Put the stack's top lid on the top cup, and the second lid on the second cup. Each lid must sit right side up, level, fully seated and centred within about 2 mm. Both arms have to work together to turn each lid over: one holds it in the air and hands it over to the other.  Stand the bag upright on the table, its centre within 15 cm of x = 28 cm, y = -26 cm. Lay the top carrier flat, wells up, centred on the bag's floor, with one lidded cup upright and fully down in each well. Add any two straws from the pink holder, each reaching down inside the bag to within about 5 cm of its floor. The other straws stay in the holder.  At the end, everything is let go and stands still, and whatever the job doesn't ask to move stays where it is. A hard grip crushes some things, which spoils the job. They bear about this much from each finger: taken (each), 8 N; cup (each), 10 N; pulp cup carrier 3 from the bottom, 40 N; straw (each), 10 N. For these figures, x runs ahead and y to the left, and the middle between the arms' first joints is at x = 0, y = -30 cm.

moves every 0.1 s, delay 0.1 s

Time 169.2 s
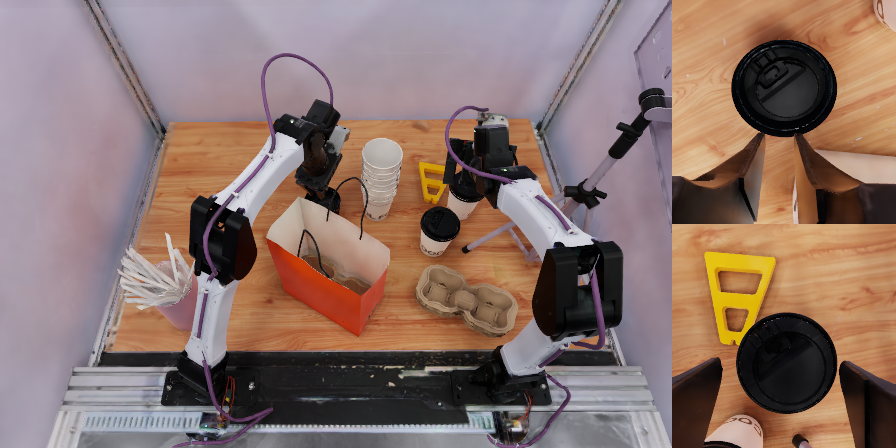C559 R580703403513563576599500484085 L490708396515594531589501454021

R503509502
R501508502
R500507502
R500506502
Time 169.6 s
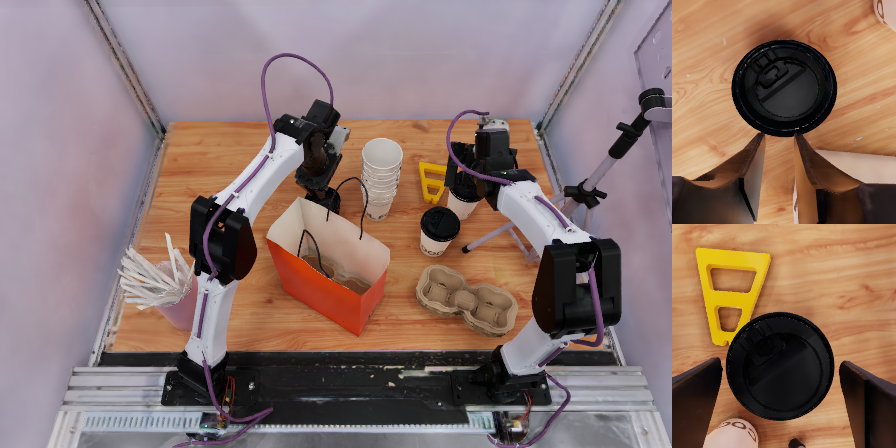C559 R581706403513564576599499484085 L490708396515594531589501454021

R500507502
R500506502
R500505501
R500503501
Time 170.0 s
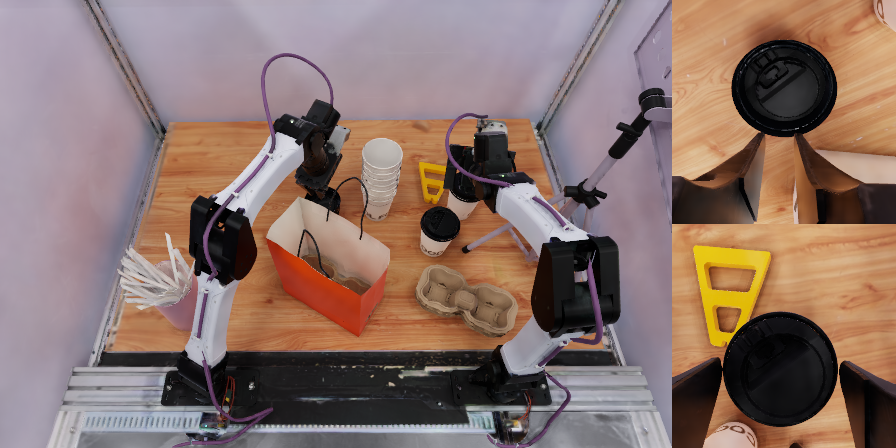C559 R581708404513564576599499484085 L490708396515594531589501454021

hold
hold
hold
R501501500500500500490
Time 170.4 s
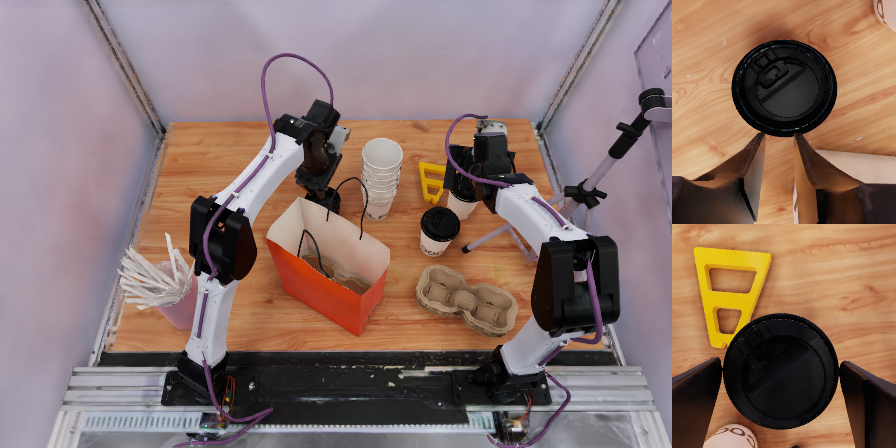C559 R581708404513563576599500484085 L490708396515594531589501454021

R501501499500500500490
R501501499500500500492
R500503497
R500503497
